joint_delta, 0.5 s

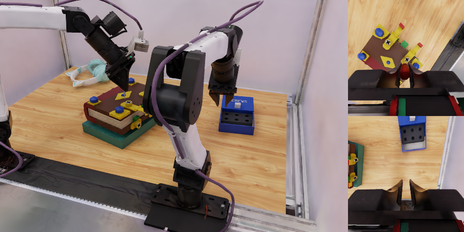R joints -7 63 60 -51 -4 -6, 261 -333 185, 58 -1 -82, 0 -100 1, 20. L joints -51 95 88 -46 7 12, 251 -21 198, 28 -53 -80, -90 -43 -3, 21. Camera -556 -440 623, 81 26 -52, 30 -95 0

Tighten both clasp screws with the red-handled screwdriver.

R500500500500500500501 L443498511507321242479
